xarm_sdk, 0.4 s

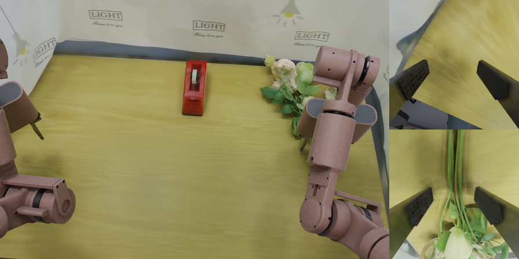R 503 -315 27, 0 0 -100, 6 100 0, 70. L 425 419 87, 1 1 -100, 65 -76 0, 82. Camera 66 -31 903, 47 4 -88, 8 -100 0
right.set_servo_cartesian([502.8, -314.7, 27.1, 179.9, 0.0, 176.4])
right.set_gripper_position(722)
left.set_servo_cartesian([424.7, 419.1, 87.0, -180.0, -0.5, 40.5])
left.set_gripper_position(848)

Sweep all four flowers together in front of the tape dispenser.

right.set_servo_cartesian([502.1, -311.4, 24.1, 180.0, 0.1, 176.7])
right.set_gripper_position(725)
left.set_servo_cartesian([424.8, 419.0, 87.1, -180.0, -0.5, 40.5])
left.set_gripper_position(840)
